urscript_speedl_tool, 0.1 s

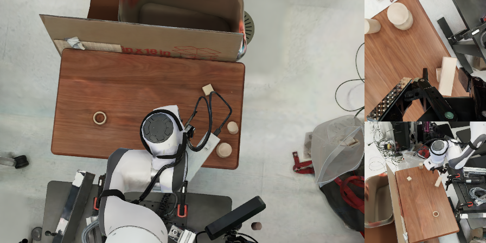R -4 1296 49, 15 98 -10, -58 0 -82, 53. Camera 1411, 0 99 10, 100 0 0

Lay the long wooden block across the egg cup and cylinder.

speedl(in_tool([-0.039, 0.019, 0.000, -0.01, -0.23, 0.24]), a=5)
rq_move(99)
